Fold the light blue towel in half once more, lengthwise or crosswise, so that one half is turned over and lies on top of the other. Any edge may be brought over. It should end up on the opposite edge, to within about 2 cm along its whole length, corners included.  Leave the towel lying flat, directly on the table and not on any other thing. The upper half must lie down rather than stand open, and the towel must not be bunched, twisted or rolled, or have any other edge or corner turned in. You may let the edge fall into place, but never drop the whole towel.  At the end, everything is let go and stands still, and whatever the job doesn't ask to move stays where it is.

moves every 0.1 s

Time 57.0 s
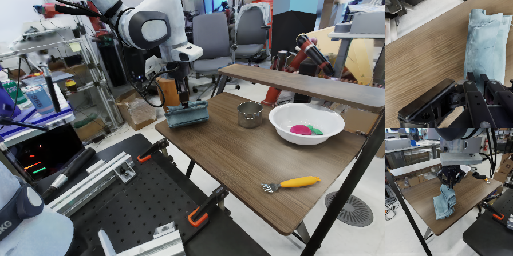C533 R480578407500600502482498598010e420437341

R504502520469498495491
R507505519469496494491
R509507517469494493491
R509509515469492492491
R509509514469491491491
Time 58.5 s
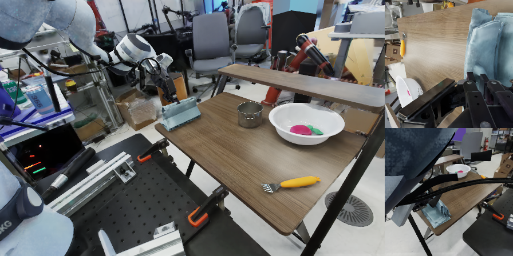C533 R471585425546560435467580550010e405487370

R503509499482491488491
R504507498484493490491
R506503496485494491491
R506503496486495491491
R505504495486495492491
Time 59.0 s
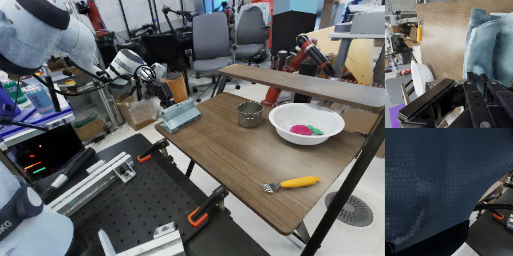C533 R469588426559545433473589535010e403501370

R504506495486494492491
R504507494486494492491
R505505494488496494491
R506504493491498497491
R508503493493500499491e512515499
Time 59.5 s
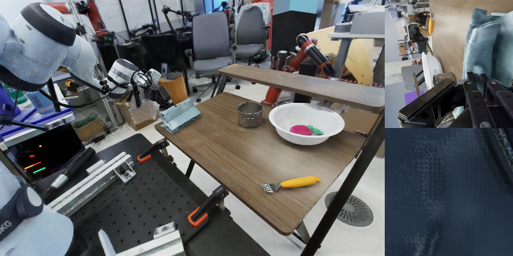C533 R467589426567534434479594527010e402510370

R509502493494501501491
R508502492494501501491
R508502492495502502491
R507502493496502501491
R505502495497501501491
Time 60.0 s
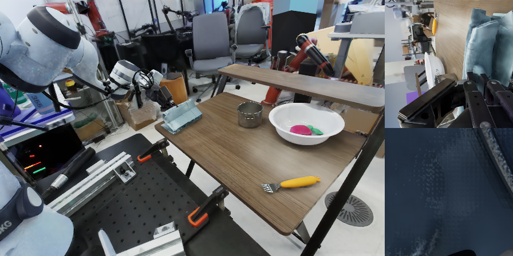C533 R470589425567531432479595523010e404511370

R502502498
R499502500
R497502500
R497501500
R498501500
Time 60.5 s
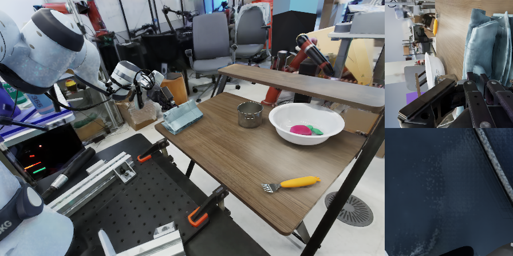C533 R470590425566530432479595522010e405512370

R498500500
hold
hold
hold
hold
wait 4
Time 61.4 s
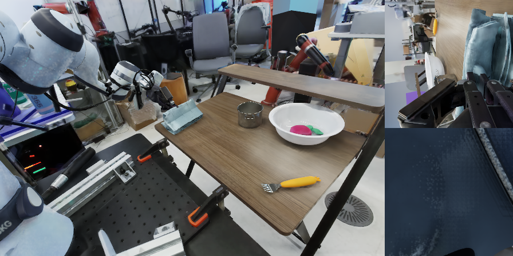C533 R469590425567530432479595522010e405512370

R500500500500500500517
R500500500500500500517
R495496505505500504521
R492491510509500508513
R488478511514501513500
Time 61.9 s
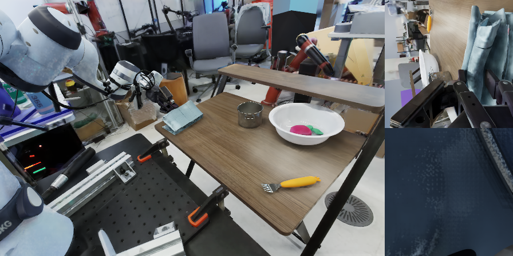C533 R469592427567536435474593525031e404508370

R486464510517503517500
R487445502519504520500
R489433494519504521500
R490447486513504517500e499399480
R490466481507503512500e502429483
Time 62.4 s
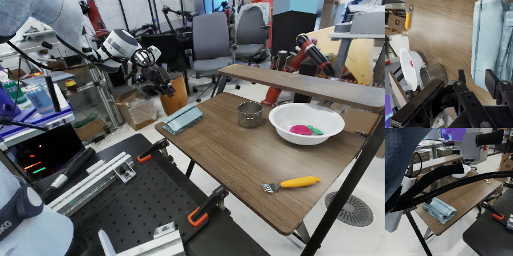C533 R467575433557561445458579545031e400481368

R492486482503502507500
R497498487500500503500
R501500491
R504497495
R504494498
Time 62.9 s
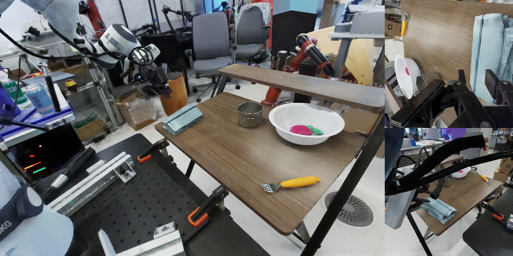C533 R465575429553564444455577545031e401473366

R503492501
R501493501
R500496501
hold
hold
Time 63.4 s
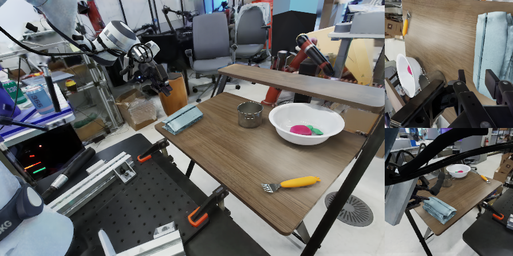C533 R465572429554564445455577545031e401471365

R501502500
R501502500
hold
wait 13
R500499502
hold
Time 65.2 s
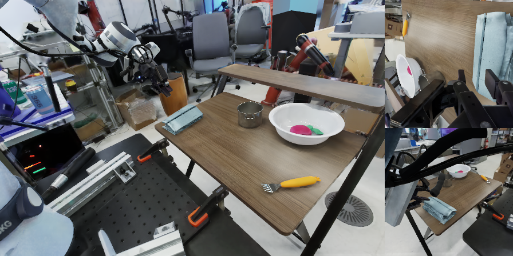C533 R465573429554564445455577546031e401471365

done
